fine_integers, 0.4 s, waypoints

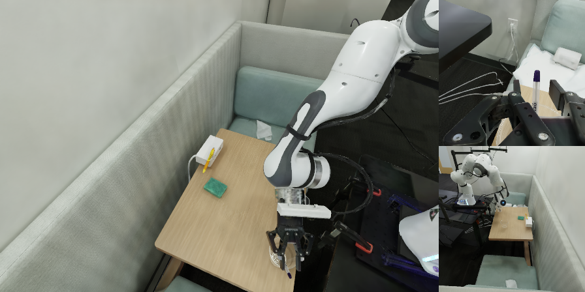R 272 240 108, -45 75 -48, 86 51 0, 42. Camera 393 496 787, 33 -58 -75, -84 -54 5
27165,24041,10766,-10512,-18549,-6218,4167

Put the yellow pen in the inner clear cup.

26820,23668,12831,-10547,-18493,-6225,4155
